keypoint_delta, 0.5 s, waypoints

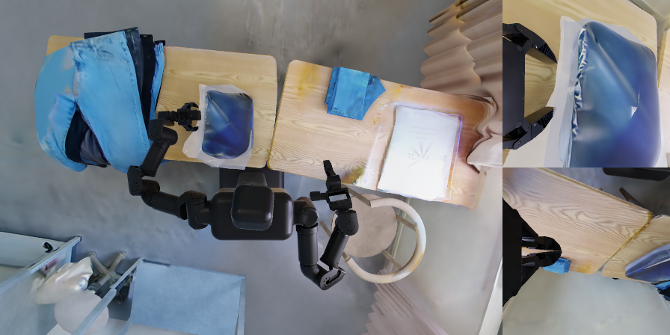R 369 1449 -171, -14 64 76, -11 -77 63, 0. L -283 1580 54, 42 91 1, 3 0 -100, 94. Camera 1600, 0 99 -13, 100 0 0

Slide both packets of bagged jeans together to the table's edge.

R500500500500500500500500500 L501511500499500500499500500
